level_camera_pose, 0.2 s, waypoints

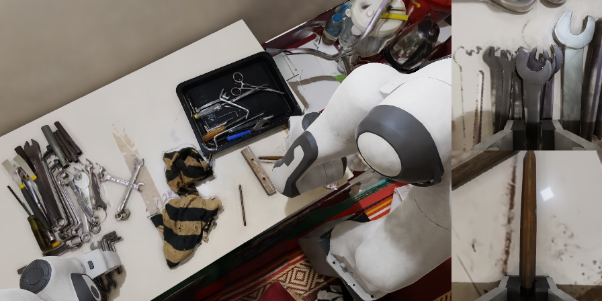R 215 1001 291, 0 100 0, 1 0 100, 11. L -379 995 -67, 4 100 -7, 87 0 49, 11. Camera 1015, 0 95 30, 100 0 0
R554750323500600500501500600011 L405749233504600493587500549011

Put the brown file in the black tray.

R554748323500600500501500600000 L405749233504600493587500549000
